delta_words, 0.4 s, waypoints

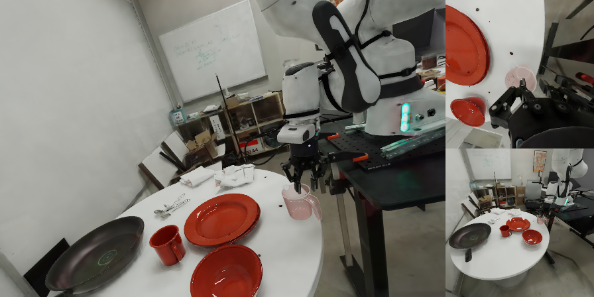R 138 373 564, -14 99 -1, 99 14 6, 40. Camera 455, -10 30 95, 95 31 0

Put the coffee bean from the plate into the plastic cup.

R left 25 up 34 away 11 tipaway 1 ccw 12 tipright 2 open 1
